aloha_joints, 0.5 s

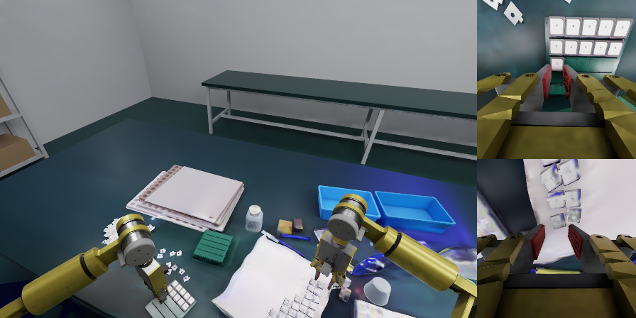R joints -60 81 -141 90 29 -102 95, 465 -286 52, 0 0 -100, 68 73 0, 37. L joints -114 -82 145 -94 -24 100 -17, 431 259 23, 1 -1 -100, -63 -77 0, 19. Torso joints 293. Base. Camera 55 2 809, 83 0 -55, 0 -100 0
[-1.991, -1.430, 2.528, -1.639, -0.421, 1.750, -0.295, 0.22, -1.050, 1.412, -2.469, 1.572, 0.503, -1.773, 1.657, 0.45, 0.293, 0.000, 0.000, 0.000]

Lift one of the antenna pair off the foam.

[-1.991, -1.430, 2.528, -1.638, -0.421, 1.750, -0.289, 0.08, -1.044, 1.414, -2.469, 1.565, 0.512, -1.774, 1.655, 0.15, 0.293, 0.000, 0.000, 0.000]
